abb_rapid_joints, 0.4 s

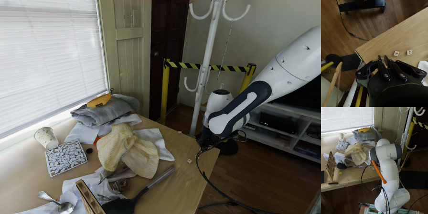R joints 33 27 -17 -130 16 156 7, 518 132 27, 2 0 -100, 5 100 0, 18. Camera 146 672 642, 72 -47 -52, -52 -85 5
MoveAbsJ [33.4,26.6,-17.4,-130.3,16.0,156.2,6.9], vmax, fine, tool0;
g_MoveTo 18.2;

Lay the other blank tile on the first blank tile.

MoveAbsJ [33.3,27.3,-17.4,-129.2,16.0,155.9,6.7], vmax, fine, tool0;
g_MoveTo 0.0;
